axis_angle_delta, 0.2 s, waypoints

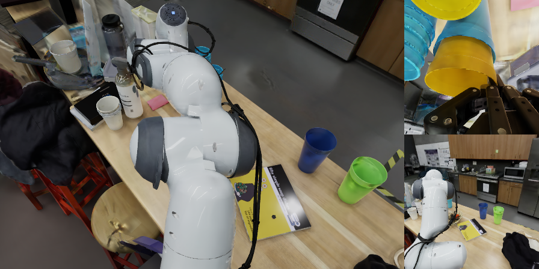R 507 705 185, 27 54 -80, -93 35 -7, 5. Camera -2 -39 821, 43 46 -78, 73 -68 0

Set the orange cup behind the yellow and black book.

position: -0.3 -0.3 4.9; rotation: 0.39 0.59 -0.71 0.6; gripper: 0.0
